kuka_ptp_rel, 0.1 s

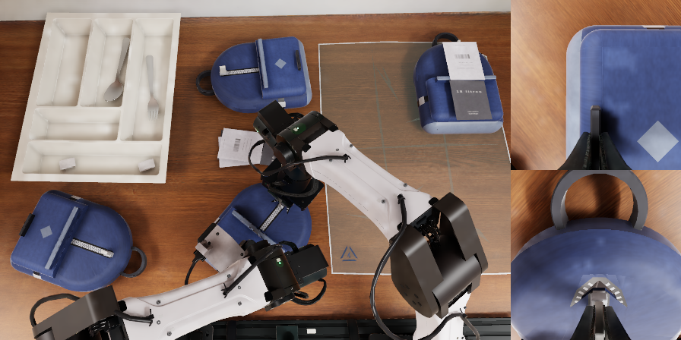R joints 40 119 93 -67 -11 75, 276 22 81, -17 12 -98, -59 -81 0, 6. L joints -64 84 49 -66 -23 -119, 144 116 87, 25 34 -91, 80 -59 0, 6. Camera 59 55 896, 32 3 -95, 5 -100 -2

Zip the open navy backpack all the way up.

R: PTP_REL {A1 -0.65, A2 0.27, A3 0.45, A4 -0.01, A5 0.60, A6 -0.64}
R: GRIP(0.0)
L: GRIP(0.0)
